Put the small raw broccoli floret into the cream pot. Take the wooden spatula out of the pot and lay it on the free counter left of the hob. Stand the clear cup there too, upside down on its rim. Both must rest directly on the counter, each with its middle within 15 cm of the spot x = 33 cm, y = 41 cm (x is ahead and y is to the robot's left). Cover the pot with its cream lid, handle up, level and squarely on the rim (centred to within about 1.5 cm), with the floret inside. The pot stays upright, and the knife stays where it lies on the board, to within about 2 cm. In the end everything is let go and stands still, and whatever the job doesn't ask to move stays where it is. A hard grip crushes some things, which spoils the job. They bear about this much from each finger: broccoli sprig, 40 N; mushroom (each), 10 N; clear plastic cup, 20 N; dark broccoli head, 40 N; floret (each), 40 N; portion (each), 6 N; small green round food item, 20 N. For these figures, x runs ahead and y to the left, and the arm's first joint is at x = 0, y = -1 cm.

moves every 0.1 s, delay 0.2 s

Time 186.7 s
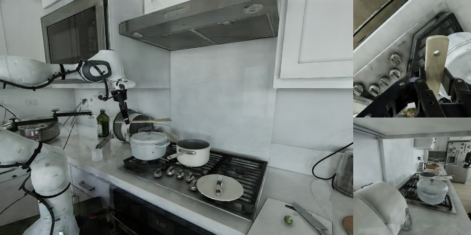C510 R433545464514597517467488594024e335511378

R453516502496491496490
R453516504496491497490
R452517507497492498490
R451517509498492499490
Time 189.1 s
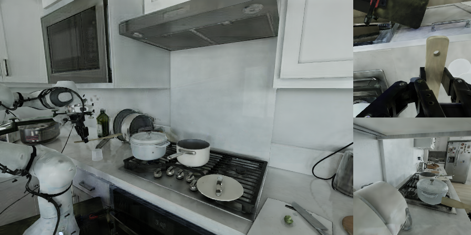C510 R368580489515598511424505564024e332520364

R525538534501494503490
R525538533501495502490
R525538533501495502490
R524539533502495502490
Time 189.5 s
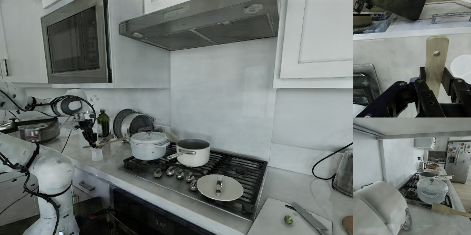C510 R376591497513598512420503560024e335513373

R524539533502495503490
R519541528502496503490
R515540523501496503490
R510537518501497502490
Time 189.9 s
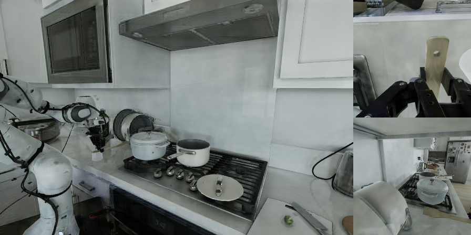C510 R383601505512598514418502557024e339506384

R507532514501498501490
R505524511
R504519508
R504516506
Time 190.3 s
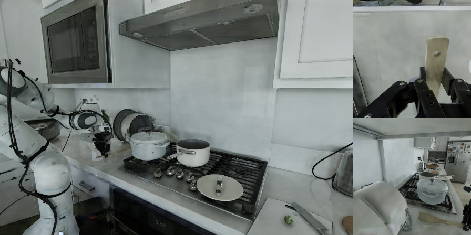C510 R385611508510599513417501556024e344501393

R504514505
R504512504
R504511504
R504511504
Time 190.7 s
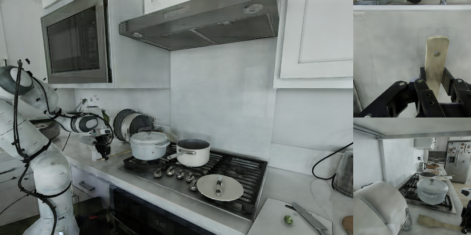C510 R385614509510599513417501555024e346500397

R504511504
R504510504
R504509503
R504507503
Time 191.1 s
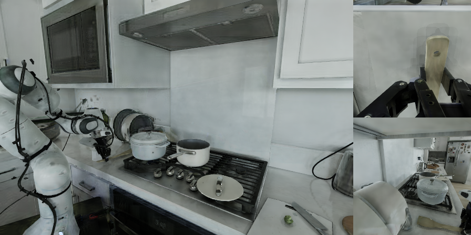C510 R385617509510599513416501555024e347499398

R504505503
R504503503
R504502504
R504502503
